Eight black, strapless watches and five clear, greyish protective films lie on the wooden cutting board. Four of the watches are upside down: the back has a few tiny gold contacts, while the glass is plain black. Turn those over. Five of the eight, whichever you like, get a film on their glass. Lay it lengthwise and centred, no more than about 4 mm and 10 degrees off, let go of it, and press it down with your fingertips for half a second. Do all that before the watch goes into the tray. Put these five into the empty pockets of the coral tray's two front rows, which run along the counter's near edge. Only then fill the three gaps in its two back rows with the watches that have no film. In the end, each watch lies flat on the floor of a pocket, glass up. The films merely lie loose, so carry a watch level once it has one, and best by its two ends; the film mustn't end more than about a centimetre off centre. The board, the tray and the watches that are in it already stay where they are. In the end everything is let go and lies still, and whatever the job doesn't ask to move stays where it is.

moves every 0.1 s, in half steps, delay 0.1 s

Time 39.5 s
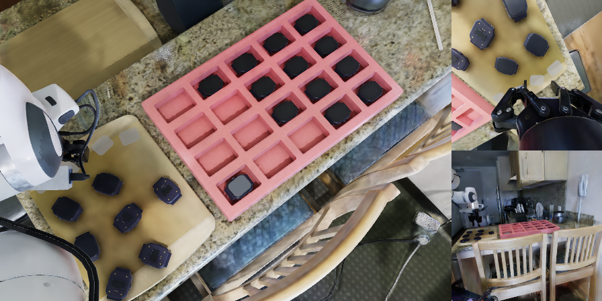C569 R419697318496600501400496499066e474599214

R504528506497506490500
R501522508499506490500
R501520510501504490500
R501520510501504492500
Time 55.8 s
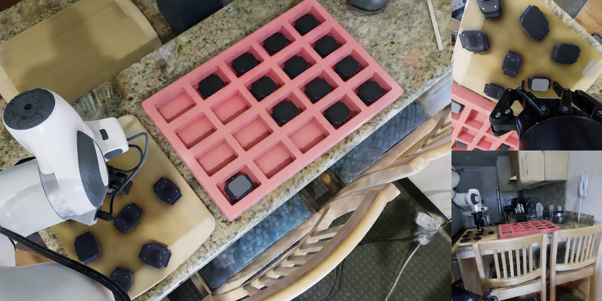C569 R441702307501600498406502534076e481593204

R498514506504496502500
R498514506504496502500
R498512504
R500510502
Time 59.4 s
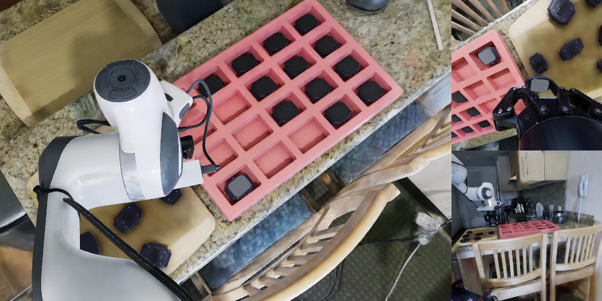C569 R472692316500600501402500481061e489590201

R575500523496466500490
R580502527496464500490
R572504527496468500490
R574508529496468498490
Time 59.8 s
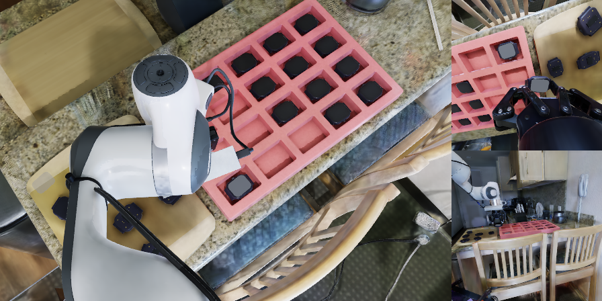C569 R485691318499600502408500461061e491590201

R568510529496468498490
R560510528496470498490
R546510525496478500490
R533518522496484500490
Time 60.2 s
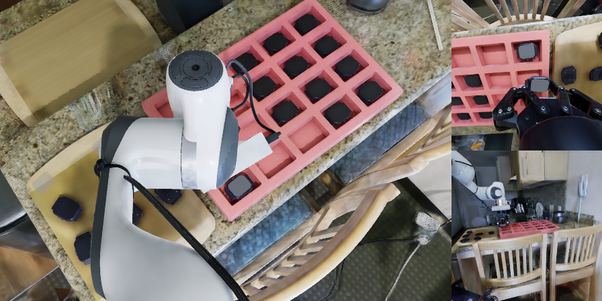C569 R496692320500600501415501447061e493591204

R523524518496488500490
R517528517496490498490
R515526517498492498490
R513518519
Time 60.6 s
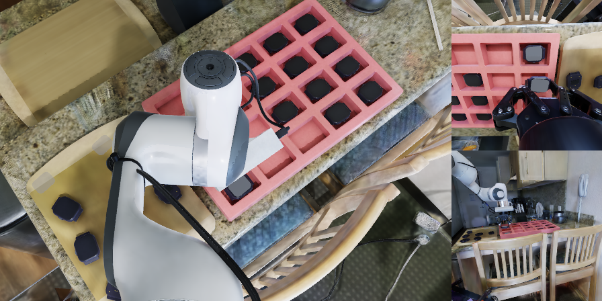C569 R499695320499600500419499442061e493592206

R511518521
R509518519
R507522518
R507526517
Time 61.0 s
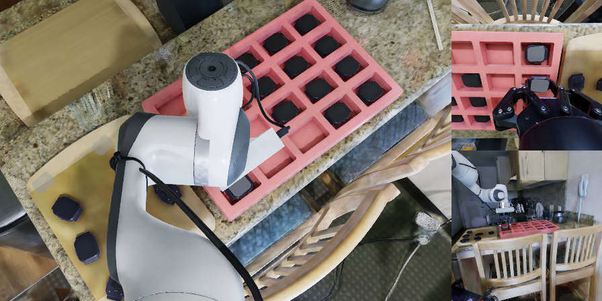C569 R499697321500600499420499441061e493593207

R507522517
R505516514
R505512512
R505508512
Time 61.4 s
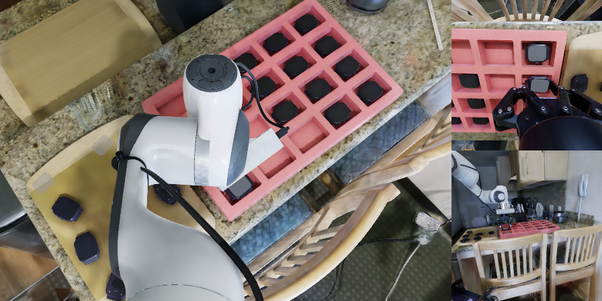C569 R500699321500600499420499441061e493593208

R505506512
R505506512
R505506510
R503504508
R499502508
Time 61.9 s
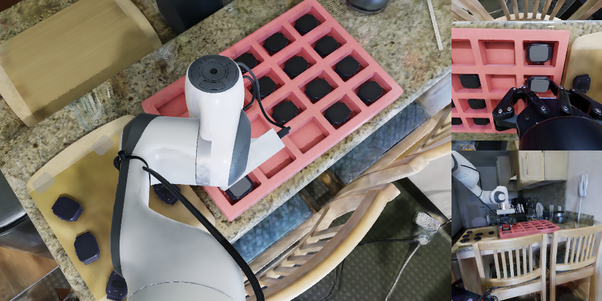C569 R500700322500600500420500441061e493593209

R498500506
R498498504
hold
hold
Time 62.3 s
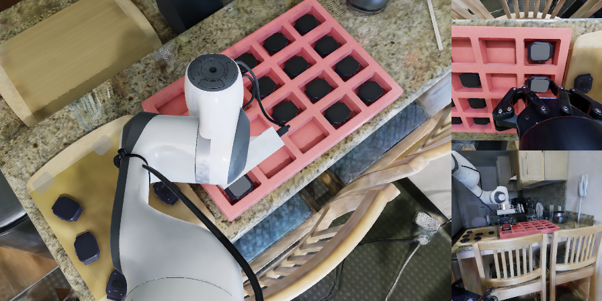C569 R500700323500600500420500440061e493594209

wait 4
R498506498
R498510496
R498510498
R498508498
R498504498
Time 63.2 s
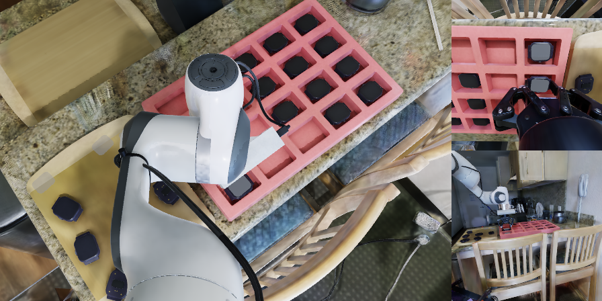C569 R500700323500600500420500440061e493594210

hold
hold
R498502498500500500514
R498500498500500500505
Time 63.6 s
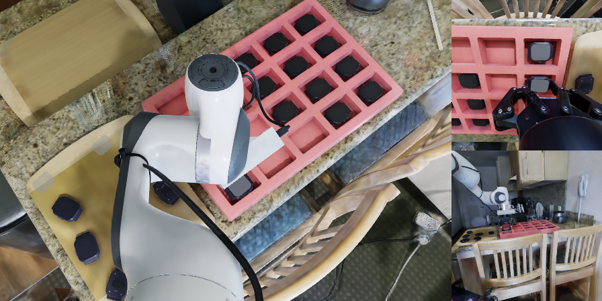C569 R500701323500600500420500440061e493594210

R498482498500500500505
R498466498
R472452494
R445442490500496500500
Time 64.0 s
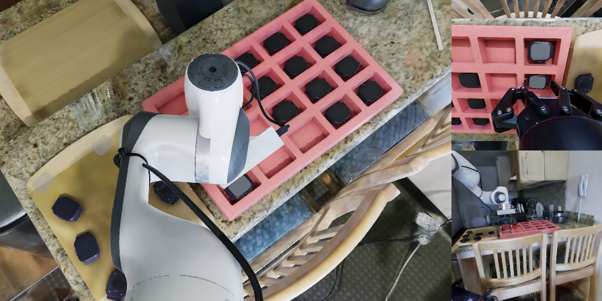C569 R500700323500600500420500440066e493594210

R443450484
R427464479
R422476475496498500500
R416484472
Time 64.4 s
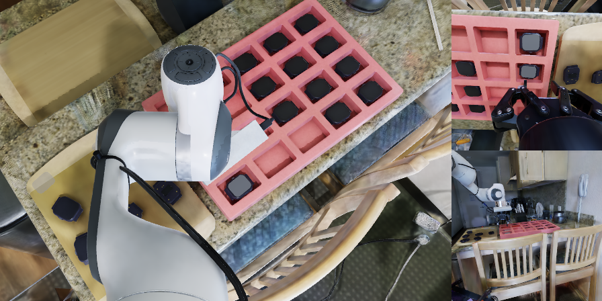C569 R490694323499600502422500438066e491593207

R410488470496498498500
R410490470496498498500
R410490468496498496500
R414492466496498496500
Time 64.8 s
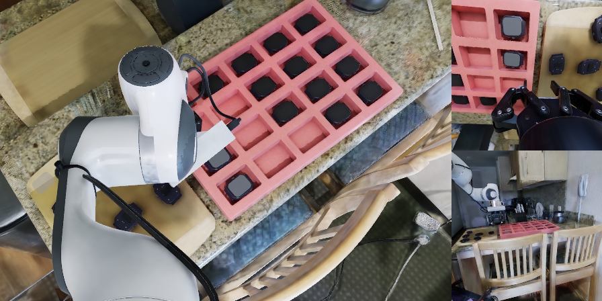C569 R475693322498600501423499436066e489593206

R416492468496498496500
R418490468496498494500
R420490471496498494500
R420490473498496494500
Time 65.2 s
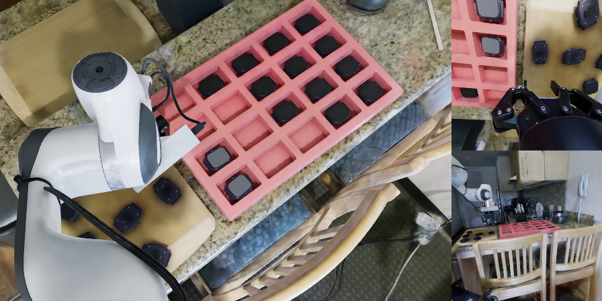C569 R460694319497600501425498434066e486593206

R421490477499496492500
R421490479499496492500
R421490483499498492500
R421492487499498492500
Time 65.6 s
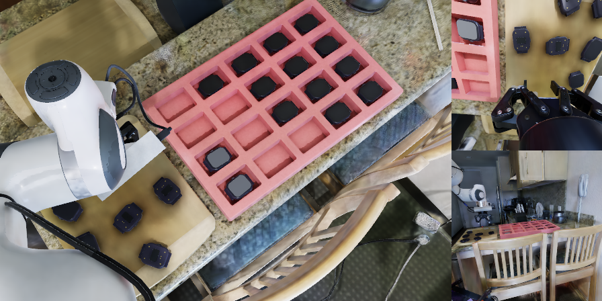C569 R445693315496600501427498431066e483593205

R421496489499498492500
R418498490499498490500
R418498492497496490500
R418498492499496490500
